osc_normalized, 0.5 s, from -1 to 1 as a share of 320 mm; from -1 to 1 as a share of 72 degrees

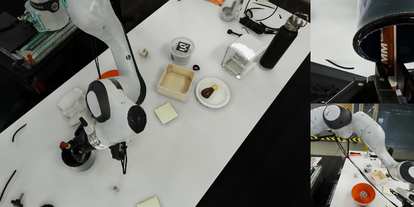R 521 -409 122, -58 -39 -71, 58 -81 -3, 17. Camera 886 -445 903, -26 38 -89, 82 57 1

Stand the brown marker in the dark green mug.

[-0.001, 0.002, -0.034, -0.002, 0.003, 0.002, 1.00]
